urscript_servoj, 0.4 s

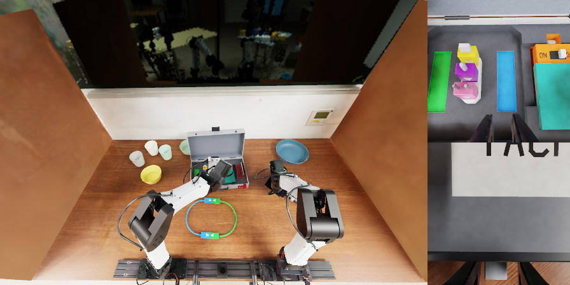R joints -2 99 55 -29 14 37, 349 -299 37, 27 -24 -93, -66 -75 0, 25. L joints -39 99 68 -23 -29 -34, 388 41 132, 69 5 -72, 8 -100 1, 15. Camera -75 20 878, 68 2 -74, 1 -100 -2
servoj([-0.0342, 1.7254, 0.9605, -0.5079, 0.2419, 0.6521]) # right
rq_move(187) # right
servoj([-0.6890, 1.7283, 1.1890, -0.3977, -0.5063, -0.5918]) # left
rq_move(215) # left

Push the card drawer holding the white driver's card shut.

servoj([-0.0440, 1.7413, 0.9859, -0.5058, 0.2479, 0.6401]) # right
rq_move(146) # right
rq_move(217) # left
